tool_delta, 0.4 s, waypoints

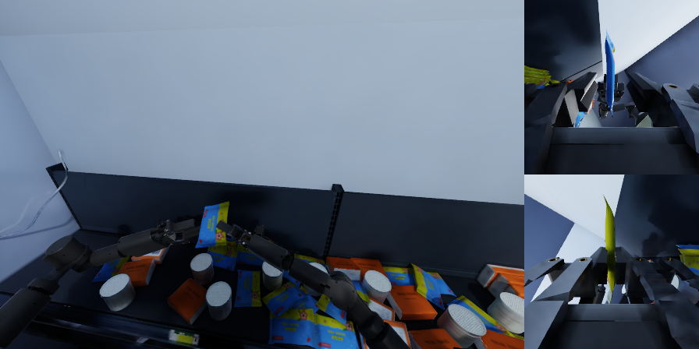R -112 378 408, -86 -9 50, 18 87 46, 8. L -203 387 418, 95 -26 16, -16 -88 -45, 43. Base. Camera 653, 0 44 90, 100 -1 0

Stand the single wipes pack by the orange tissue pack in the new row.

R512507486496484485495 L503499480501500501501 B500500500
